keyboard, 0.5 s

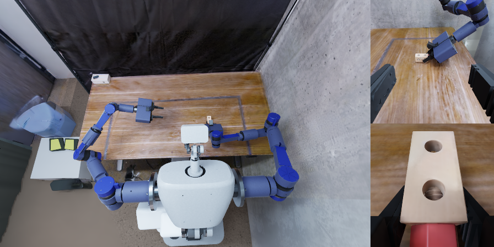R 169 1163 504, -3 61 79, 100 0 3, 29. L -163 934 474, 97 26 -1, -2 0 -100, 55. Camera 1186, -1 92 39, 100 1 0

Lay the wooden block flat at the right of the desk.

R> a2 f3 s3 z25
